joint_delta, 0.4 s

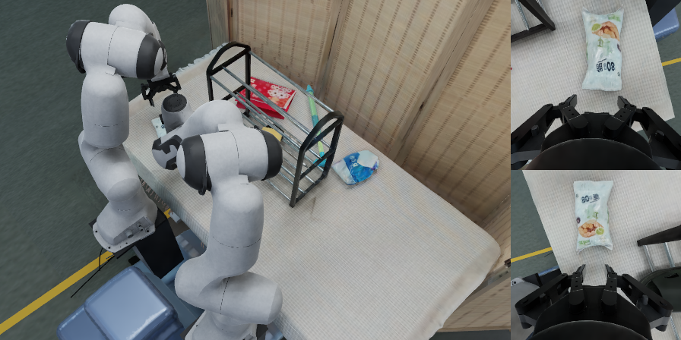R joints 30 25 33 -126 -28 156 -30, 258 293 95, 7 19 -98, 94 -35 0, 40. L joints -11 16 50 -138 -24 138 123, 356 537 84, -7 -14 -99, -93 35 1, 85. Camera -145 -490 1299, 37 38 -85, 72 -70 0

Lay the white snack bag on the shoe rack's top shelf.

R500500500500500500500501 L511492501499500495513500
